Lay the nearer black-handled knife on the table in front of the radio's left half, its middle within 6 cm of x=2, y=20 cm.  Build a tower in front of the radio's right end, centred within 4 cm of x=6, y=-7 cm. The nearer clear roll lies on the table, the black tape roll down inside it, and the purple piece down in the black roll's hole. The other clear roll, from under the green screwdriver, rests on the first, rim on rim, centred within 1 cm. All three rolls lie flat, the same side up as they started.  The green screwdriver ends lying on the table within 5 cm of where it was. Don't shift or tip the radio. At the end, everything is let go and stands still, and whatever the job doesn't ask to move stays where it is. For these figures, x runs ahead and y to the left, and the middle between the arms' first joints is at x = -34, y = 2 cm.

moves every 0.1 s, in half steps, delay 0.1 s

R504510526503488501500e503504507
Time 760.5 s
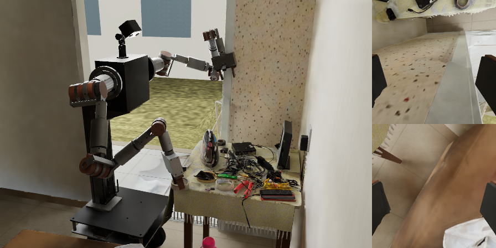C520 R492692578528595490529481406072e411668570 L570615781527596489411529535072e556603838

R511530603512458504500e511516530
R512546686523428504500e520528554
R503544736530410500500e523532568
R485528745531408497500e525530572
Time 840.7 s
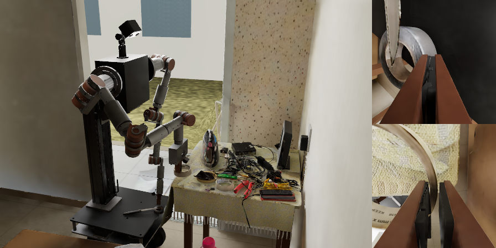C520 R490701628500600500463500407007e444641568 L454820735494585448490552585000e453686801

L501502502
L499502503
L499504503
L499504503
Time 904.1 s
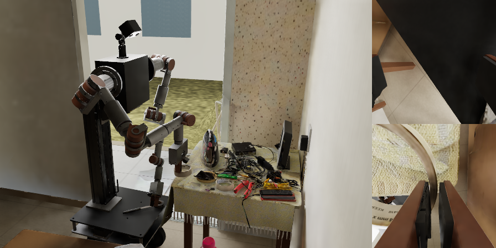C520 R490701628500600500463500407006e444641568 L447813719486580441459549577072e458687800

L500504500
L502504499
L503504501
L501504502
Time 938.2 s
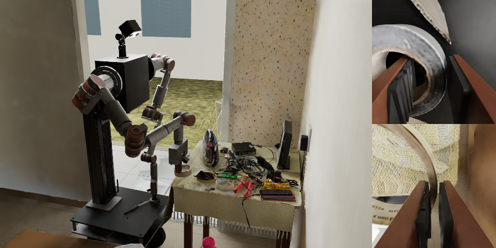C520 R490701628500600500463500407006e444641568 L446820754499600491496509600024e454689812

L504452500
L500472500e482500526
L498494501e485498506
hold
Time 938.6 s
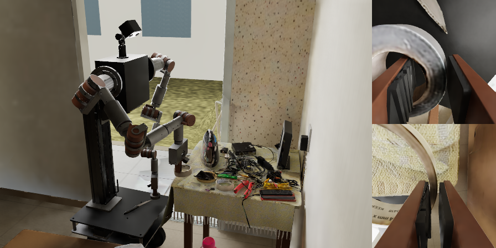C520 R490701628500600500463500407006e444641568 L447813755499600491497509600024e451689821

hold
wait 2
L512456493
L523412487497498499490
L522402485494498500490
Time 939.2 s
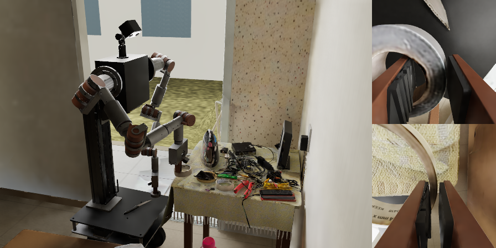C520 R490701628500600500463500407006e444641568 L448809754499600491496509600024e450689823

L524404489494498502490
L526404488
L527404486496498500490e476494522
L526402484496496500490e471494515
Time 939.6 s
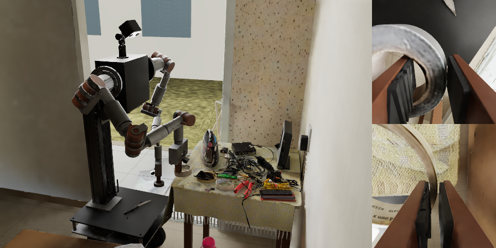C520 R490701628500600500463500407006e444641568 L455784751499599488495512599024e449689833

L524404489496496501490
L526402484
L526402484496498501490
L529404481494496500490e485498482
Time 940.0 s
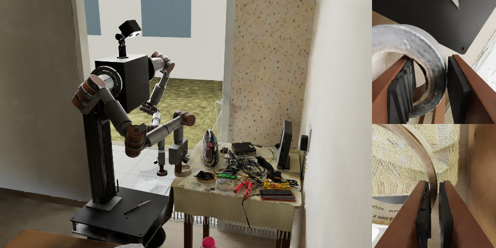C520 R490701628500600500463500407006e444641568 L461763748499599486493514599024e446688834

L533404479494498500490e486500473
L535406474
L538408471497498499490
L543410467499498496490
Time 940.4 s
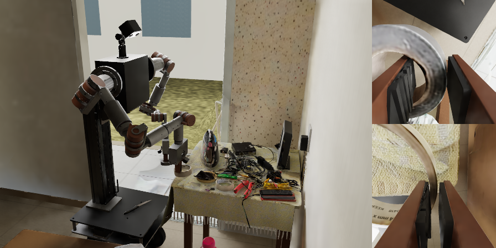C520 R490701628500600500463500407006e444641568 L468743744499599484492516598024e446688828

L546412463
L550412462499500496490
L552412461
L551414459499500496490e562492421
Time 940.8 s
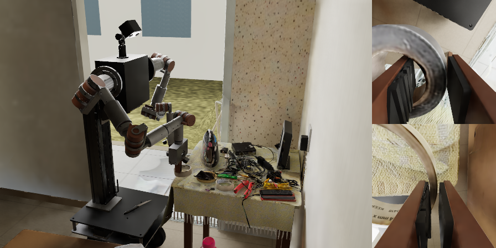C520 R490701628500600500463500407006e444641568 L478723737502599484492516598024e452688812

L551414459e572488424
L552412461498500494490
L552412461498500494490
L529450476
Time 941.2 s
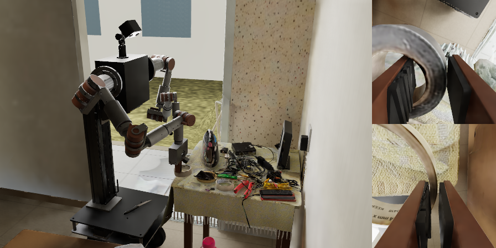C520 R490701628500600500463500407006e444641568 L488707731504599484493516598024e463686796

L507488491e523496493
Le517502506
hold
hold
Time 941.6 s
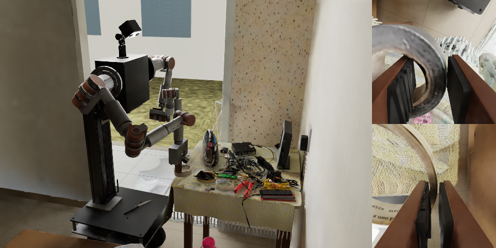C520 R490701628500600500463500407006e444641568 L491701727505598483493517598024e469684790

hold
L499500492e506498498
L500500470499506498490e518494487
L502502442499512496490e535486474
L500506421501514497490e552476461
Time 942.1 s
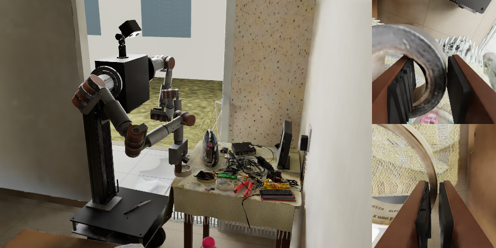C520 R490701628500600500463500407006e444641568 L491701723505598483496517598024e472682788

L500508408503516497490e565466452
L502512403503516497490e574456447
L506516408508514499490e579446443
L514518418511508500490e578436441
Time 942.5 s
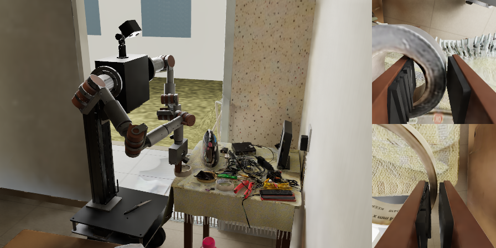C520 R490701628500600500463500407006e444641568 L491704703504599485508515599024e486675778

L522518428511502500490e575430444
L531518441511496502490e570424446
L542514452512490504490e563420451
L550508462511484502490e554420456
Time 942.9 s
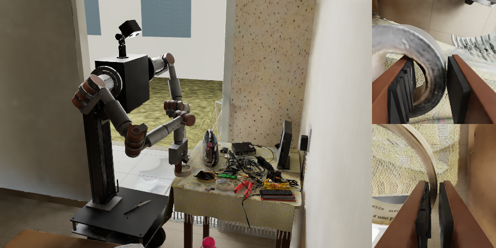C520 R490701628500600500463500407006e444641568 L494708689502600492509508599024e500662768

L551500470509482501490e544426464
L547496476505482502490e534438472
L537492484503484501490e523454481
L522494492503492501490e512472487
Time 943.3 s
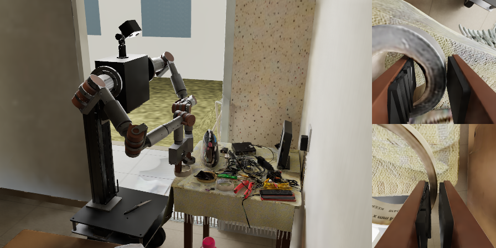C520 R490701628500600500463500407006e444641568 L504709682499600499495501600024e510646759

L509498496e504488494
hold
hold
hold
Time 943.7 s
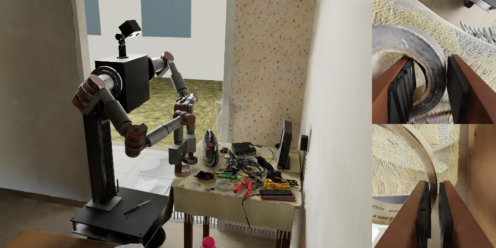C520 R490701628500600500463500407006e444641568 L506709681499600500492500600024e511643758

hold
L500502500
L500504500
L500504500
L501506502e480518499
L500506500e478520500
L496506500
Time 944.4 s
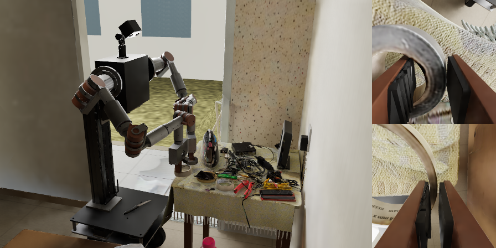C520 R490701628500600500463500407006e444641568 L507710681499600500492500600024e509644758

L498504501
hold
L500504500
L500504500
L500504500e487510499
L500506500e487510499
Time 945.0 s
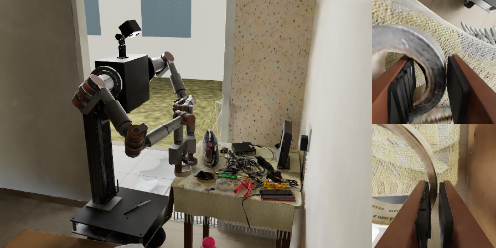C520 R490701628500600500463500407006e444641568 L506711681499600500492500600024e508646758

L497506499
L500506500
L500506500
hold
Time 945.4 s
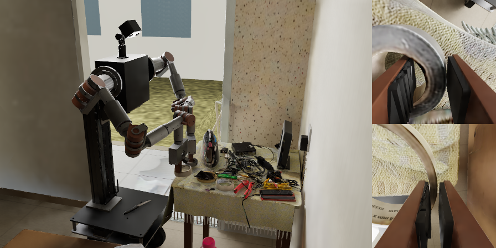C520 R490701628500600500463500407006e444641568 L506712681499600500492500600024e507647758

hold
L500504500
L500506500
L500504500
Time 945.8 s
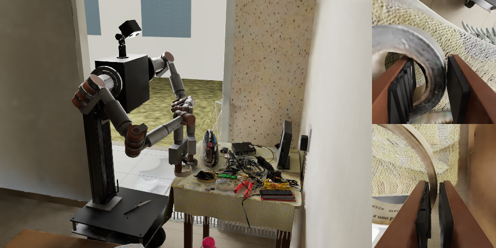C520 R490701628500600500463500407006e444641568 L506713681499600500492500600024e506647758

L500504500
hold
L500504500
L500504500
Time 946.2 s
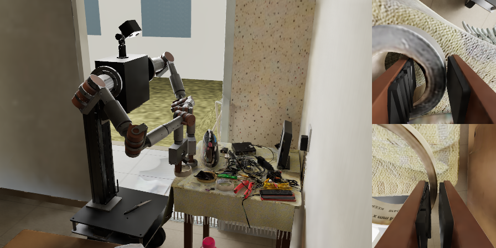C520 R490701628500600500463500407006e444641568 L506713681499600500492500600024e506647758

L500504500
L500506500
L500506500
L500504500
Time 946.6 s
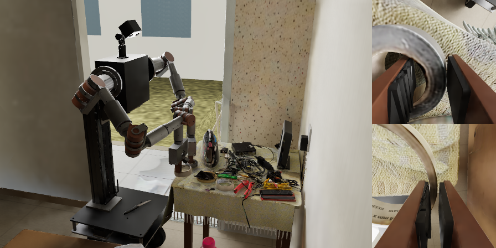C520 R490701628500600500463500407006e444641568 L507714681499600500492500600024e506647758

L498504501
L498504501
L500504500
L500504500
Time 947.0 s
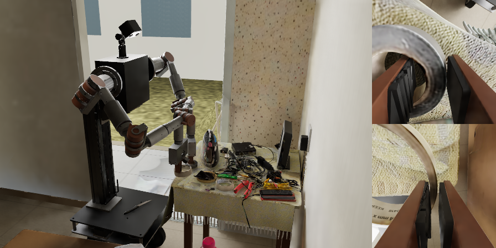C520 R490701628500600500463500407006e444641568 L506715681499600500492500600024e506648758

L500504500
L500500500
L500500500
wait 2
L500502500500500500514
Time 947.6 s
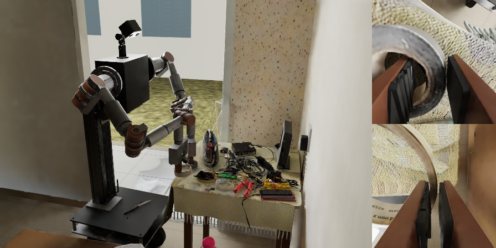C520 R490701628500600500463500407006e444641568 L506715681499600500492500600024e506648758

L500500500500500500512
L500500500500500500506
hold
hold
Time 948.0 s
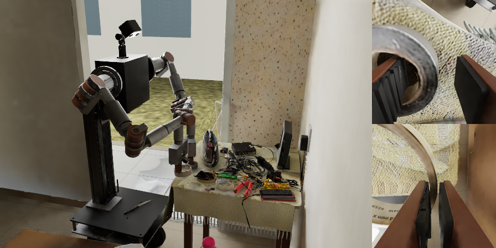C520 R490701628500600500463500407006e444641568 L506715681499600500492500600037e506648758

hold
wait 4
L500492500
L501484502
L500482500
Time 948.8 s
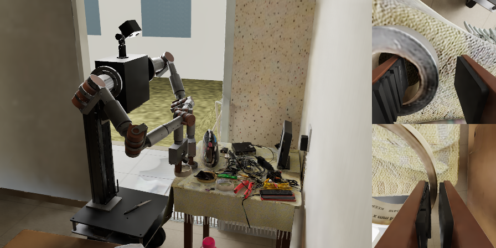C520 R490701628500600500463500407006e444641568 L506715681499600500492500600037e506648758

L499482498
L500474500
L500466500
L502462499
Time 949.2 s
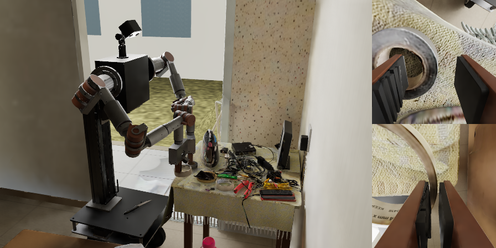C520 R490701628500600500463500407006e444641568 L506709681499600500493500600037e507646758

L501460497
L499476498
L499494498
hold
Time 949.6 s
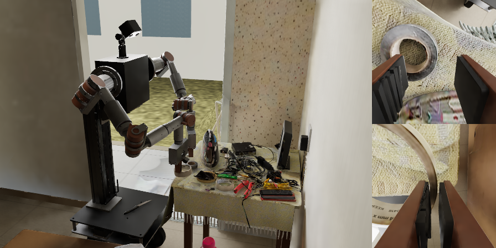C520 R490701628500600500463500407006e444641568 L506703681499600499493500600037e508645757

hold
L497502503e496506501
L485510512499502498500e488524509
L470520522499506496500e475546520
L459526533497506497500e462564529
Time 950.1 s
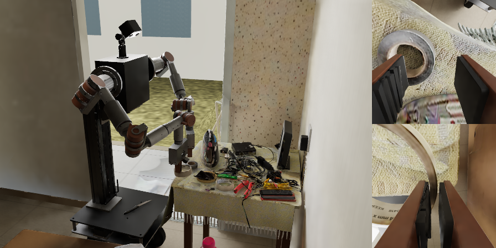C520 R490701628500600500463500407006e444641568 L504704682500600499494501600037e505649759

L448528543495506498500e449576541
L441526554495504498500e437584549
L438520564493500498500e424586559
L441514576492494501500e414584566
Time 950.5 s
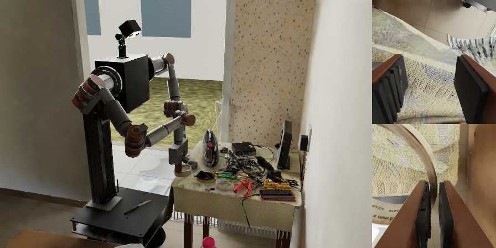C520 R490701628500600500463500407006e444641568 L494709692503600495497505600037e494664768

L443510588493488503500e405576572
L449504596493482505500e401566573
L455502602496478506500e401552573
L460500605498476507500e405540570
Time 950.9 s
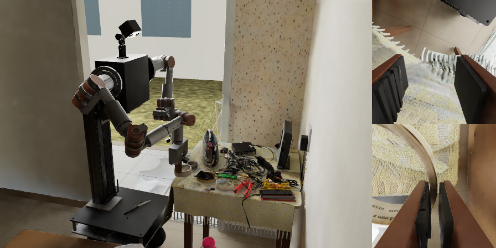C520 R490701628500600500463500407006e444641568 L484710709503599490488510599037e476679781

L465500601499476509500e412528563
L472500590501480508500e428518553
L478500568502484506500e446510539
L487500539501490504500e470504522
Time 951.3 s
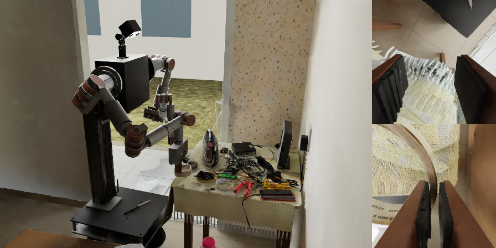C520 R490701628500600500463500407006e444641568 L477709732500600490469509595037e458685795

L495500515e488502509
L499500503
hold
hold
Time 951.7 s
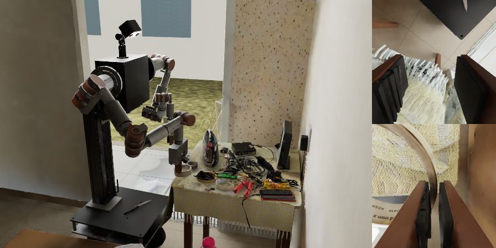C520 R490701628500600500463500407006e444641568 L476709736499600491466508594037e454686798

hold
L499504496e500500500
L498512490e499500503
L496522482499498498500e500502504
L493534475e499502509
L491546469497498499500e498502511
L488558462496496500500e499504513
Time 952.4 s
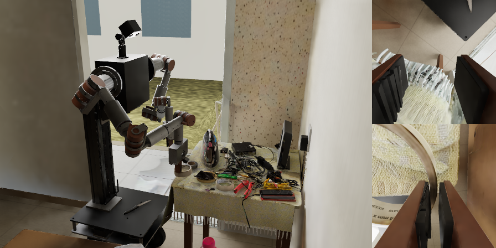C520 R490701628500600500463500407006e444641568 L475714732500599490466510594037e454686798

L483570461498494501500e499504513
L478580465498494501500e497504514
L472590466496496501500e496504518
L466600472497494503500e498504518
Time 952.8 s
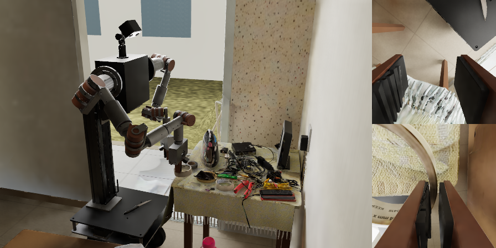C520 R490701628500600500463500407006e444641568 L471731721501599486462513592037e453687802

L462606478498492505500e496504518
L457614488496494508500e496504518
L451618499497492510500e497504520
L447620511500490511500e497504520
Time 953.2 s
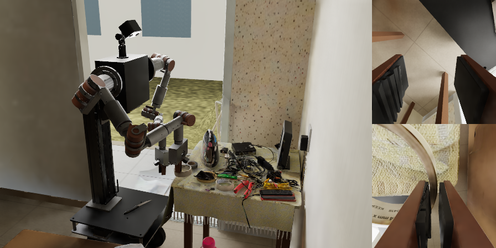C520 R490701628500600500463500407006e444641568 L462755716497598482456515589037e453688806

L445618518498490511500e497502520
L444616532499490513500e497504520
L441612543499488513500e497502520
L444604549499486513500e497502520
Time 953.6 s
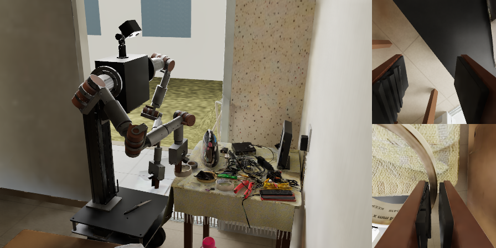C520 R490701628500600500463500407006e444641568 L449781720489597479448513584037e452688810

L446596556501488515500e497502516
L450586559502488512500e497502514
L453576563502486512500e497502516
L457566563502488512500e497502516
